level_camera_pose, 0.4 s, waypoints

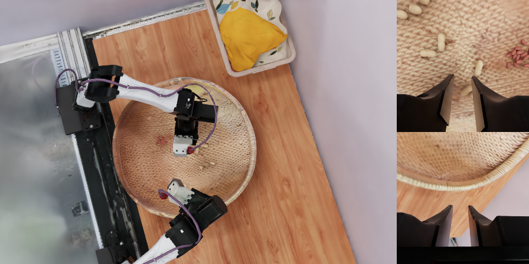R 65 1270 -21, 16 89 44, 51 -45 73, 23. L -15 1420 212, -1 86 -51, -100 3 7, 27. Camera 1493, 2 99 16, 100 -2 0
R516817245516589544551455573023 L496855303499586449400503507027

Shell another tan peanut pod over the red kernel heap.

R516817245516588544551455573023 L491858305486582445403499523027
